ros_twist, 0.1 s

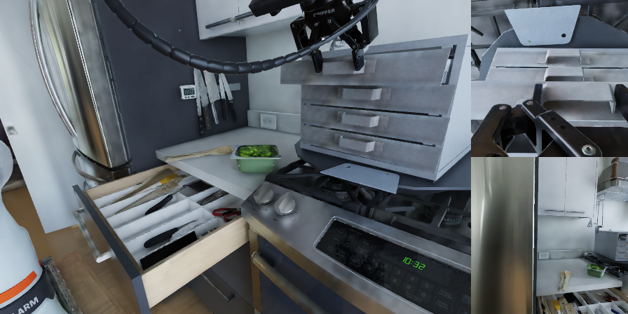R 541 -303 330, 44 -8 -89, 16 99 -1, 75. Camera 60 -500 339, 66 67 -33, 69 -72 -7

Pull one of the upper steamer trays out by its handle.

twist: {linear: {x: -0.061, y: 0.013, z: 0.000}, angular: {x: 0.00, y: 0.00, z: 0.00}}
gripper: {position: 0.060}
